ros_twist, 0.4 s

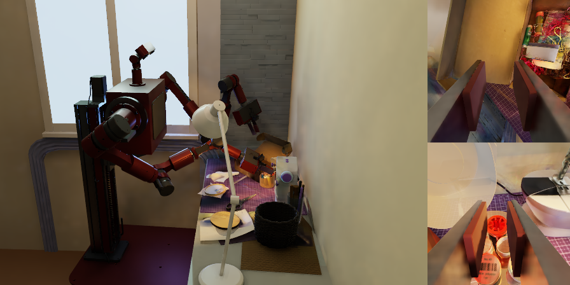R 607 41 78, 90 -4 -43, -5 -100 -2, 15. L 529 267 197, 41 -7 -91, -57 -80 -20, 23. Camera 526 -1711 852, -10 93 -34, 99 11 0

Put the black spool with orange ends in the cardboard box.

right_twist: {linear: {x: -0.014, y: -0.003, z: 0.146}, angular: {x: -0.01, y: 0.01, z: 0.00}}
right_gripper: {position: 0.012}
left_twist: {linear: {x: 0.000, y: 0.000, z: 0.000}, angular: {x: 0.00, y: 0.00, z: 0.00}}
left_gripper: {position: 0.021}
